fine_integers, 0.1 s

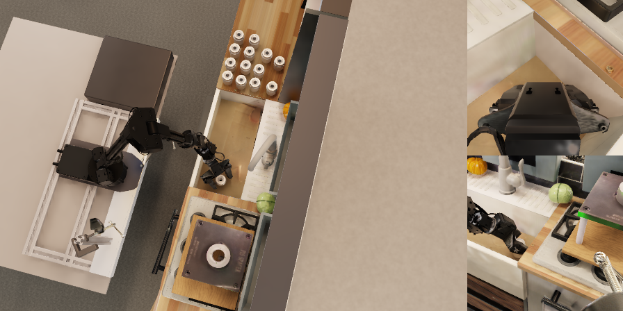R 310 64 -42, 46 -45 -76, -66 -75 3, 47. Camera 399 -114 1241, -5 20 -98, 97 24 0
31046,6399,-4244,25483,-9476,9111,4699

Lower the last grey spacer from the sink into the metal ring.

31023,6522,-4242,25558,-9337,9045,448
